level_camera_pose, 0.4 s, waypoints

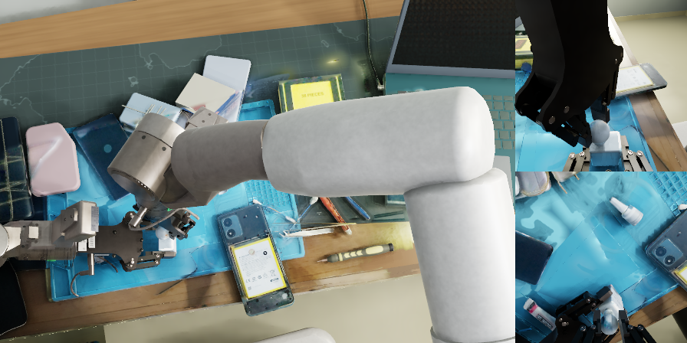R -138 897 217, -9 99 -7, 85 4 -52, 21. L -143 940 204, 93 36 6, 7 0 -100, 33. Camera 969, 0 95 32, 100 0 0
R465724304491599493585504448021 L464735301593536506507500400033

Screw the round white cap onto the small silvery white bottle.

R466726304491599493585504448009 L464735301593536506507500400024
